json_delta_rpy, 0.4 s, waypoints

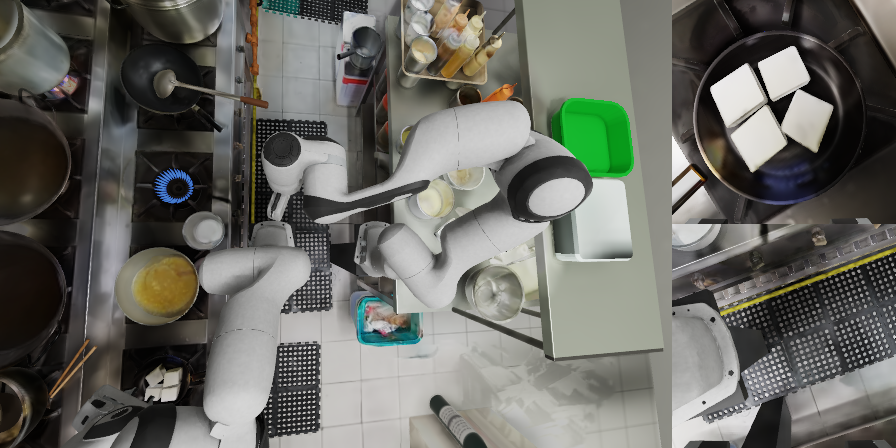R 221 141 323, -4 2 -100, 94 -33 -5, 45. L -404 591 163, 1 0 -100, 52 85 1, 41. Camera 54 105 1045, 9 -15 -98, -1 -99 15

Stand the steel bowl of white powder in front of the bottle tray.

{"right": {"position": {"x": -1.5, "y": 131.3, "z": -95.0}, "rotation": {"roll": 1.5, "pitch": 4.0, "yaw": -3.3}, "grip": 0.58}, "left": {"position": {"x": -0.1, "y": 0.0, "z": 0.2}, "rotation": {"roll": 0.0, "pitch": 0.0, "yaw": 0.1}}}
